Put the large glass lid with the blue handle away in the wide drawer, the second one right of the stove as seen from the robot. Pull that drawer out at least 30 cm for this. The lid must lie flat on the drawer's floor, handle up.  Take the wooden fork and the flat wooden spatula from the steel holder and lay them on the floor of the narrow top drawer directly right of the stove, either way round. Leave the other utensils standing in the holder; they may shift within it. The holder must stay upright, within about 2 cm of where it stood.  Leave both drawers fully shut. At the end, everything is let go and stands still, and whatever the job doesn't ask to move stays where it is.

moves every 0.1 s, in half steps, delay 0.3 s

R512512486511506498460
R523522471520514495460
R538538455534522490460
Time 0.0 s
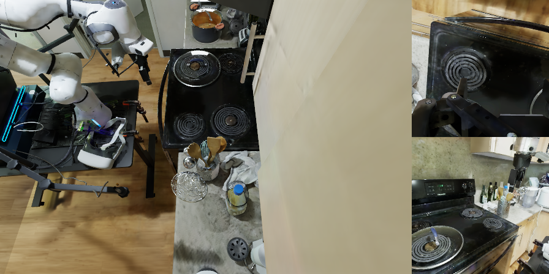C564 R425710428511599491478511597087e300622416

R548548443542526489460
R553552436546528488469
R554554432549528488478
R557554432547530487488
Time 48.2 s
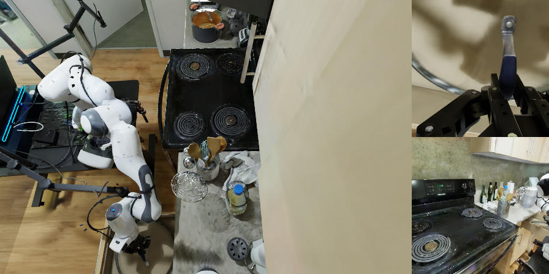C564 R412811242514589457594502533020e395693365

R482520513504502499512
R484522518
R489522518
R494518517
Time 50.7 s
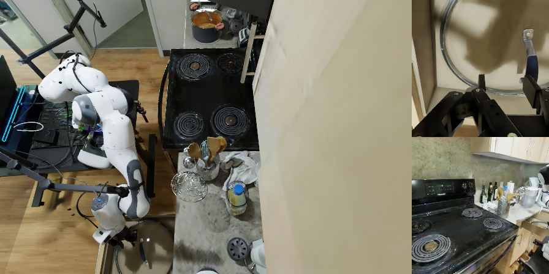C564 R395800250508590457599499517049e396677369

R410474549505544493460
R410476549500546492460
R408478548499548493463
R410482547495550491473
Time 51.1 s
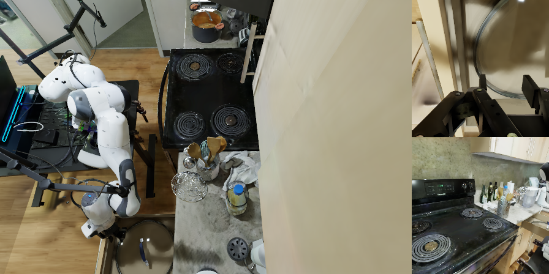C564 R382799256503592460600498501047e395672370

R409486545493552493482
R410490547492554491492
R411496545491556490500e475472487
R421510547491554484500e473480482
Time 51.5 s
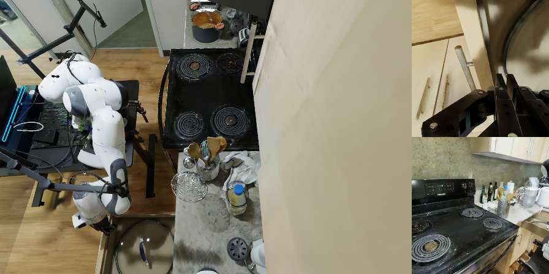C564 R367799264497592461597493477004e393668370

R430522548492554480500
R450540543494544473500
R466554537496538469500
R491568529497528464500
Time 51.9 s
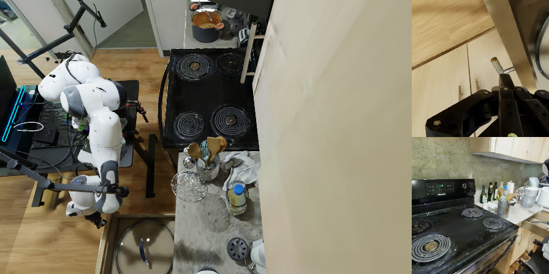C564 R355802272492591460587486453000e392667369

R503580524499524466500
R509580519500520470500
R533560510500510479500
R557536500499502484500
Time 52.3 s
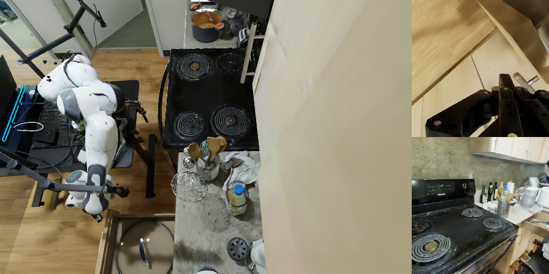C564 R351810279500591459573472438000e390668366

R561516490498498491500
R588510487498490486500
R608508488497484481500
R618506490495480477500
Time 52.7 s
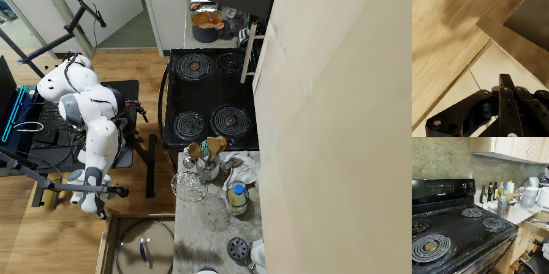C564 R355818282508591459566464434000e390671365

R625502492496476474500
R626500496494474473500
R622496497494474473500
R619496500493474471500
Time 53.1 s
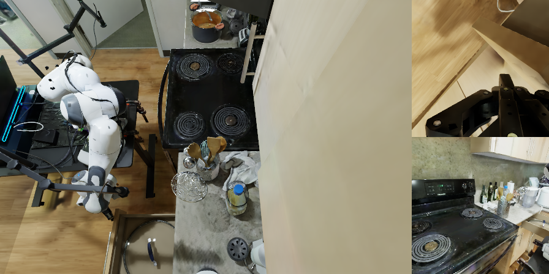C564 R366819281518589458567458439000e391671365

R617494501493474471500
R613494500493474471500
R613494500493474469500
R613494497492476467500
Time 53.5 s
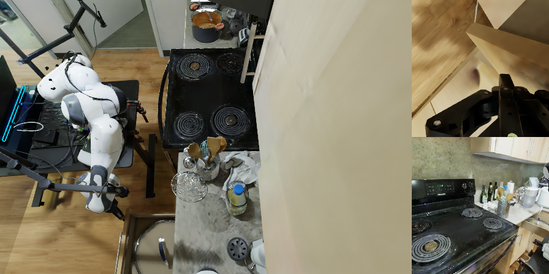C564 R383819281536584459568447449000e391671366

R616494494492476464500
R616496494490476463500
R615500493489476461500
R614504491488476460500
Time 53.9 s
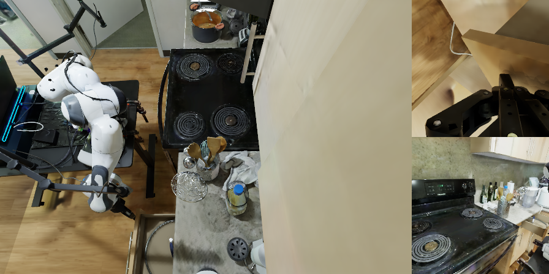C564 R398818282552576462565435460000e391672365

R612508490486476458500
R612510490487476455500
R611510491485476454500
R611512491485476454500
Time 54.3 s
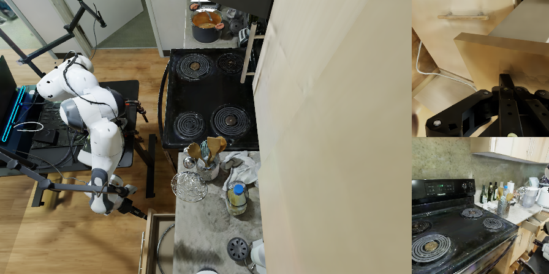C564 R414816282570562465556422473000e389675363

R611512491485476454500
R612514493485476451500
R612514493487476453500
R614516494488478454500
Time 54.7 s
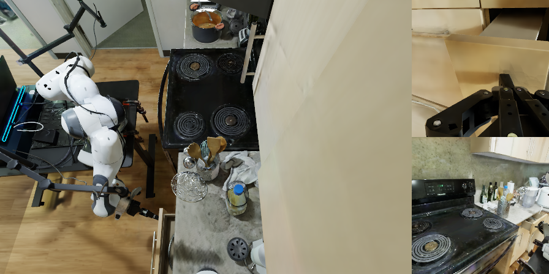C564 R429815282586542470540409486000e387683358

R594518496492482464500
R581520497495488477500
R570520496499492487500
R557520497503494494500
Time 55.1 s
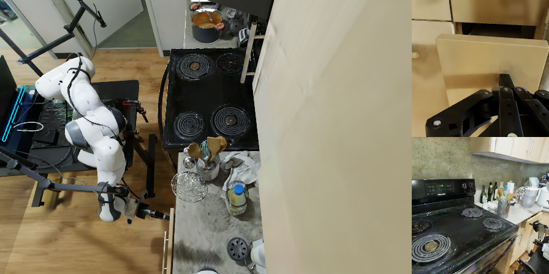C564 R444814282595520477520402498000e384695355

R548520500503496497500
R543522499
R540524502507500502500
R540526502508500503500e499522501
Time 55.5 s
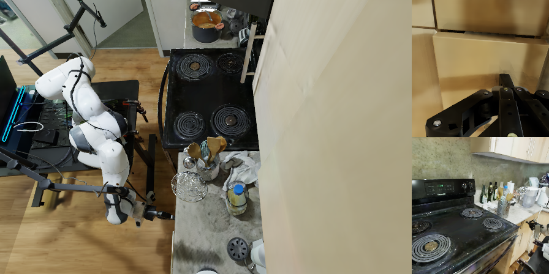C564 R453814282597511481512401502000e383702354

R541526503508500503500e499522501
R532526503507498505500
R522526504507498505500
R521526505507498505500
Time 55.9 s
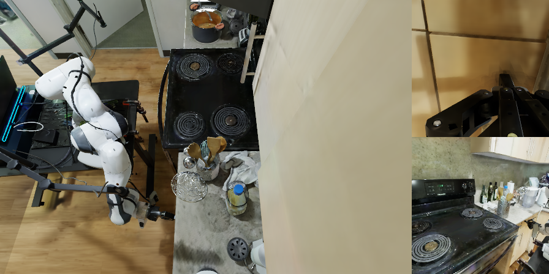C564 R458813281598510481510401503000e384703355

R521526505507498505500
R494522514507496505500
R465518521507494505500
R439514528507494505500
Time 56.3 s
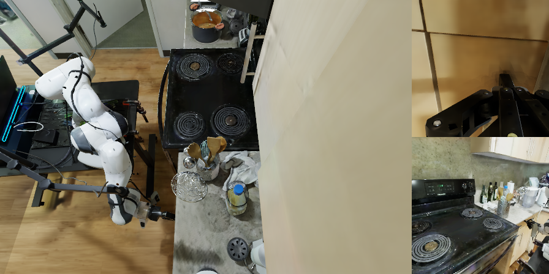C564 R458814281597510480511401502000e384704355

R422510551510484508535
R413502571509474510535
R419492590511464515533
R433486596512462516523
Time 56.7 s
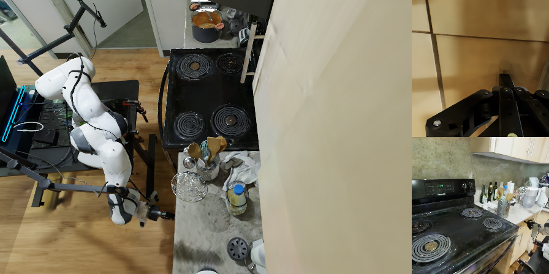C564 R456815282597511481512401501001e383703354

R451484580512470513515
R459484577512472513506e506450503
R465488575513472515500e507456505
R465490572513474515500
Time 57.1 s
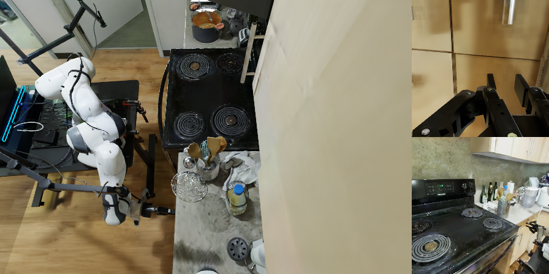C564 R447816291599516496516401502032e382701353

R466490563512478513500
R466492552511482512500
R468494548511484512500
R470494544511486512500
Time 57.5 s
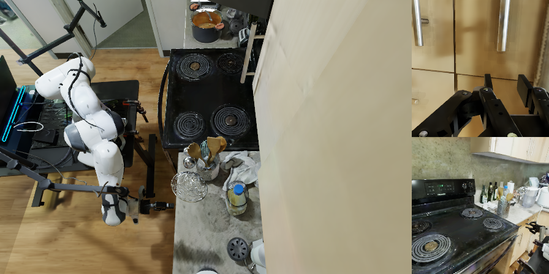C564 R445815299598520507520402502035e382697353

R470494541512486511500
R470492541512486511500
R468492540512486511500
R470492535512488511500
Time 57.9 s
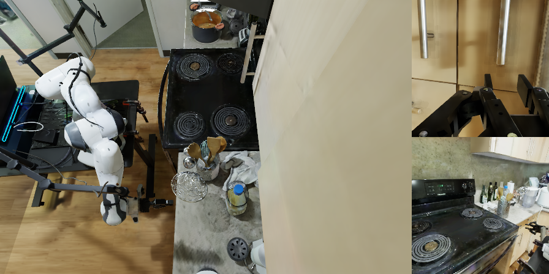C564 R444815303596523513523403503035e383696354

R473492530511492509500
R476492524511494509500
R476492522510494508500
R475492520510494508500
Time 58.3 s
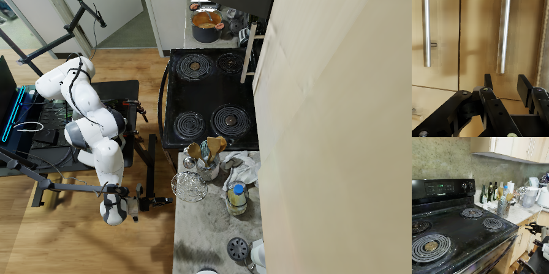C564 R443815306595524518524403503035e383695354

R475492520510496508500
R479492516508498506500
R488494511506498503500
R495496507
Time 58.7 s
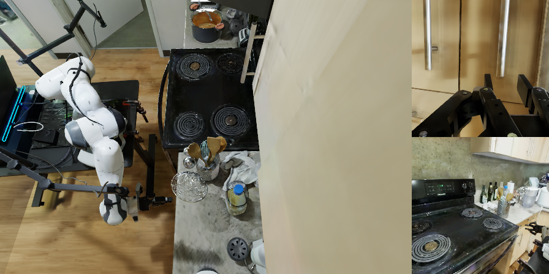C564 R442815308595525520525403503035e384694354

hold
hold
hold
hold
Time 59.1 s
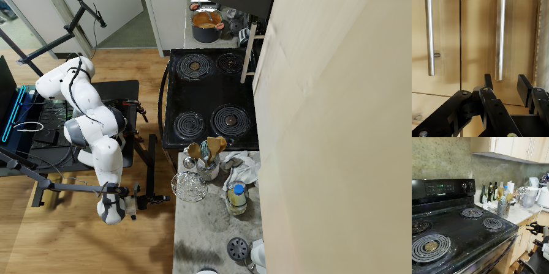C564 R440814309594526521527404500035e384692355

R500504497
R500502497
R500502497
R500502497
R500502497
R500502497
R517508501
R534512504
R551516508
R562522511
R566530510
R566536505500506503500
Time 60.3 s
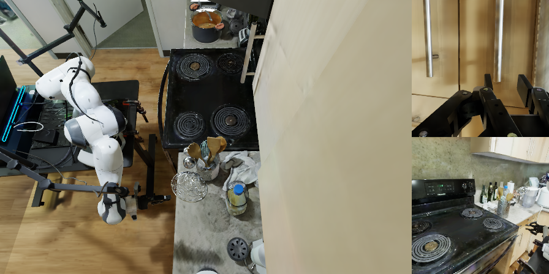C564 R442813310594526522527404500035e385692355

R558536499500508503500
R547532495500508503500
R532528490500508503500
R520524487500508503500
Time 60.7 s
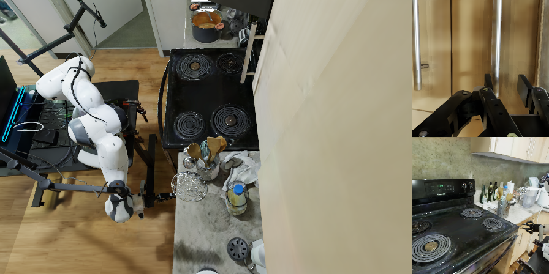C564 R450814313594525524526403501035e387693357

R512522484500508503500
R511520485500508503500
R511520485500508503464
R509516489499506501464
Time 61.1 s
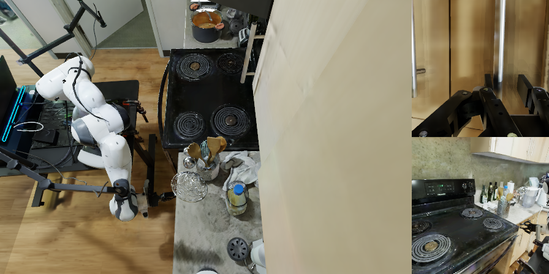C564 R454816314594525525526403500035e388695358

R507512493500504500467
R504506496500502500476
R501502499500500500486
R501502499500500500488
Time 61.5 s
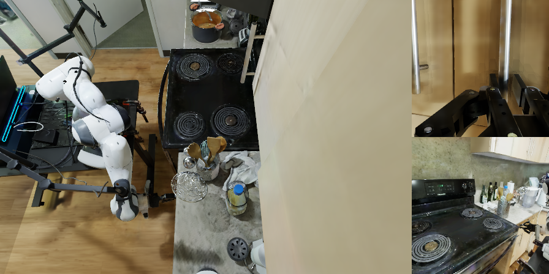C564 R455818313594526522527404500019e388696358

R501502499500500500488
R501502499500500500488
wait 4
R470502497500500503490
R441502497501498507490
R412502499501498510490
R384502500502496511490
R361502499502496514490e465468473
R349502500501496516490e460464471
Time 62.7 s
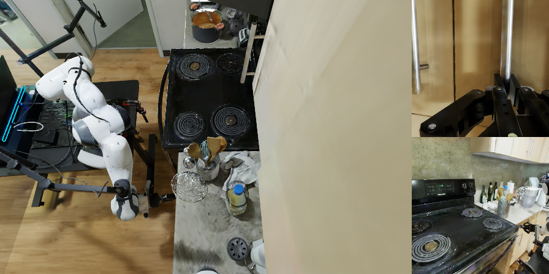C564 R454818313594526522527404500012e388696358

R343502499499496517490
R343502499499496517490
R349504500499496517490
R351504500499496517490
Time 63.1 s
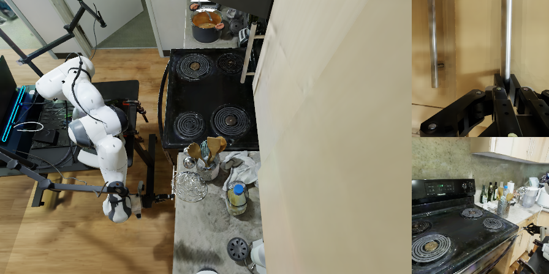C564 R443818313593529524530405499012e386694356

R354504500499496517490
R357504500498496518490
R357504500498496518490
R365504501498498518490e460476477
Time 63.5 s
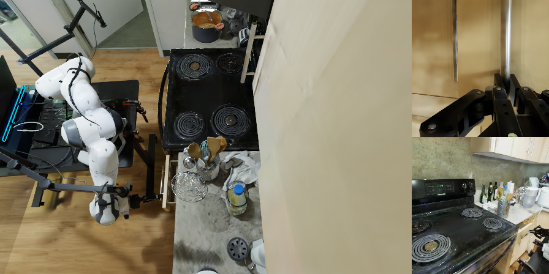C564 R427818313591532526534406498012e382693353

R375504500498498515490e461478478
R390504500499498514490
R409504501498498513490
R422504500497498511490
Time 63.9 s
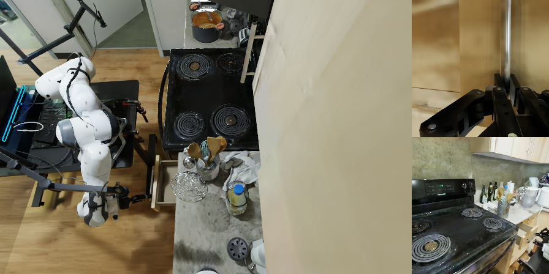C564 R412818313589537528539408498012e379691351

R431504501497498511490
R436504501497498511490
R436504501498498510490
R436504501498498510490
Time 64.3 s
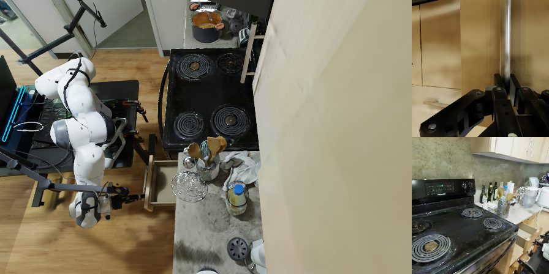C564 R404818313588539529541409498012e375691349

R439504501497498508490
R439502501497498508490
R439502501497500508490
R442502501498500507490
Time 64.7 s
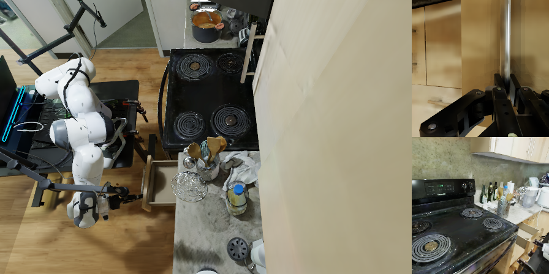C564 R401818313587540529542409498012e375690349

R448502502497500506490
R452502500497500506490
R455502501497498506515
R457502501497498506515
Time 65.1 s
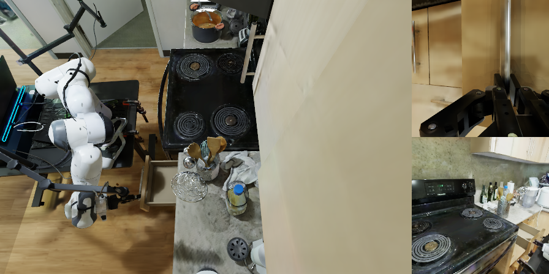C564 R398818313587541529543410498012e374690348

R459502502497498506515
R466498504498498504507
R476494509
R483494510
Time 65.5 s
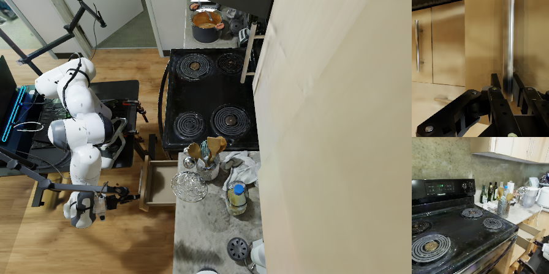C564 R396819312586542528545410499024e374690348

R487494509
R490494509
R490494509
R490494509
